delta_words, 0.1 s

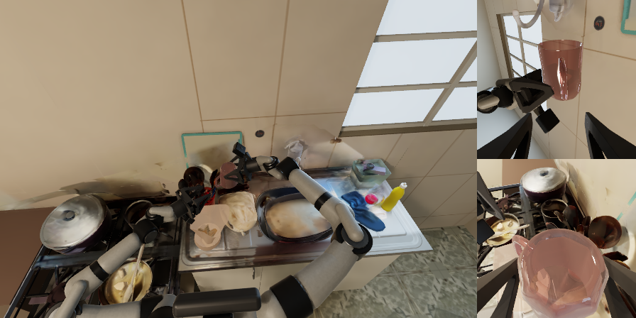R -53 681 614, -89 43 14, 16 1 99, 69. L -144 705 527, 76 0 65, -65 0 76, 47. Camera 1221, -1 71 71, 100 2 0

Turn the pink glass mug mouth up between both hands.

R up 5 tipaway 0 close 41 L left 2 up 2 away 3 ccw 1 open 1
